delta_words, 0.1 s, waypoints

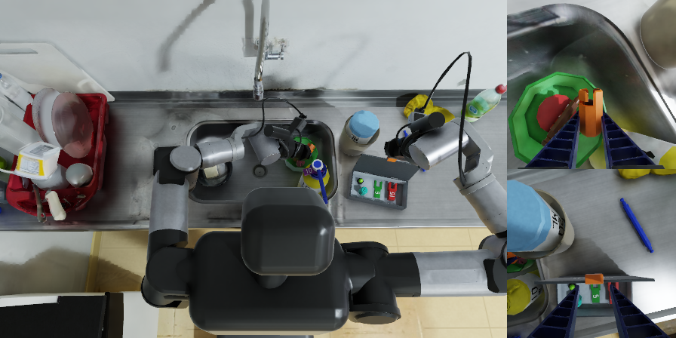R 432 929 370, 8 94 34, 98 0 -22, 41. L 195 1126 461, 63 74 24, 72 -44 -54, 28. Camera 1218, 0 94 33, 100 0 0

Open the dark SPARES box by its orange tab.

R right 0 tipaway 0 open 1 L left 1 down 1 tipnear 10 ccw 13 tipright 4 close 28
